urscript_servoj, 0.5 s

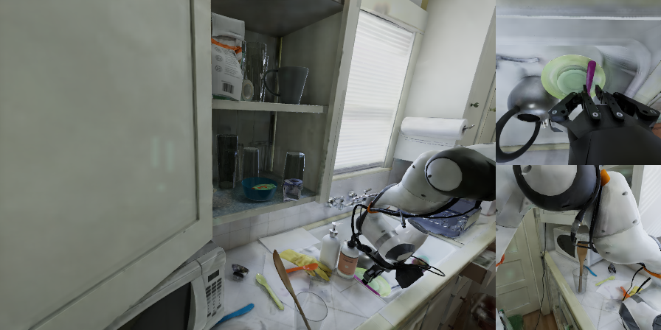R joints -33 36 -9 -124 80 165 -98, 385 -405 132, 31 -7 -95, 31 95 3, 26. Camera 298 494 825, 65 -71 -27, -73 -68 5
servoj([-0.5744, 0.6257, -0.1606, -2.1717, 1.3908, 2.8842, -1.7184])
rq_move(179)

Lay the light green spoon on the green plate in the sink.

servoj([-0.5590, 0.5830, -0.1803, -2.2070, 1.3513, 2.8752, -1.6803])
rq_move(178)
